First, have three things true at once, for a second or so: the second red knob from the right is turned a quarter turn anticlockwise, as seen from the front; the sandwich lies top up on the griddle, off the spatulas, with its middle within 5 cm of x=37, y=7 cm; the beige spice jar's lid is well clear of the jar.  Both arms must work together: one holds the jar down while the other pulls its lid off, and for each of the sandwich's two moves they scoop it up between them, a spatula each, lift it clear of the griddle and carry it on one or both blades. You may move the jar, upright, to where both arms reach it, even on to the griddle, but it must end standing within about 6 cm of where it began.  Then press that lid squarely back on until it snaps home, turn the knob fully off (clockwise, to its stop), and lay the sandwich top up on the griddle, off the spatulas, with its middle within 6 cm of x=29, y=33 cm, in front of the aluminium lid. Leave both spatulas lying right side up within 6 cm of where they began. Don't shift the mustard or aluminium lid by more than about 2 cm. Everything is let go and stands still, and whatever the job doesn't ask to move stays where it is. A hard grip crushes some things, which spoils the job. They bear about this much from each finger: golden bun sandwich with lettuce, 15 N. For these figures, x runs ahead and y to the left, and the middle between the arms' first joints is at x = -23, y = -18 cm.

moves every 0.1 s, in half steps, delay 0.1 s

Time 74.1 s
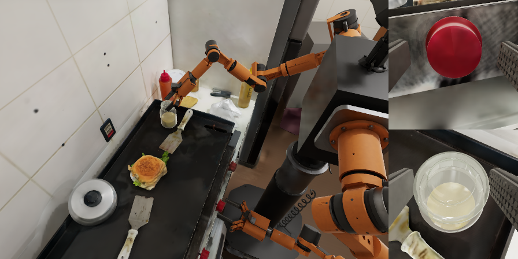C550 R465692449436576492487500599063e579675471 L526732342413505550550515585072e636678254

R500516500 L518500491
R500516500 L519498489
R500518500 L521498488
R503514501 L521496488
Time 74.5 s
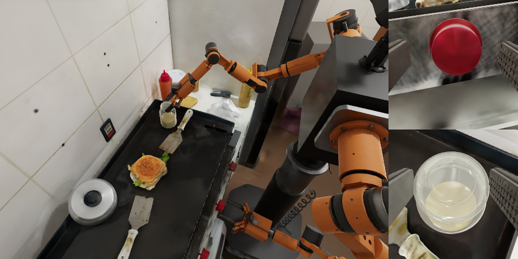C550 R464694449435575491487500599063e580676471 L528731340413504549549515586072e637677253

R503506501 L519494489
R503496501 L516486492
R503486501 L512482493
R503482501 L509480495
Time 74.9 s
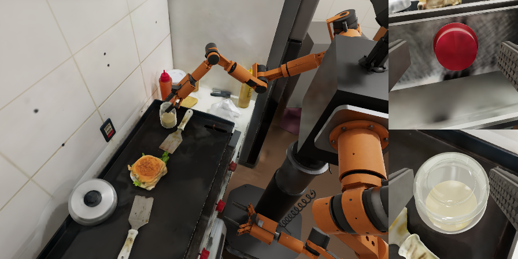C550 R464695449435576491487500599063e580676471 L532729338413504549549514586072e639674251

R500476500 L506478498
R500474500 L506476498
R500472500 L503476497
R499474498 L504478499
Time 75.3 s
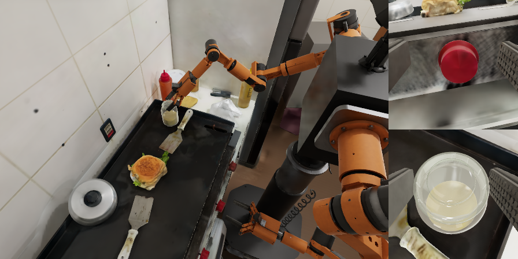C550 R466691450437577492487499599063e577674471 L533723337413504549549514586072e642670249

R497474499 L504478499e521482505
R498474501 L504478499e521482505
R500474500 L504478499
R499474498 L503478497
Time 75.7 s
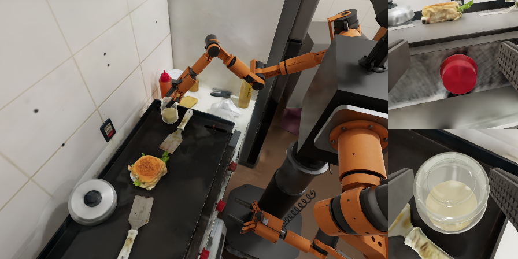C550 R466687450437577492487499599063e576672471 L534719337413504549550514586072e645667249

R497476499 L505478496
R498486501 L504488499
R500494500
hold
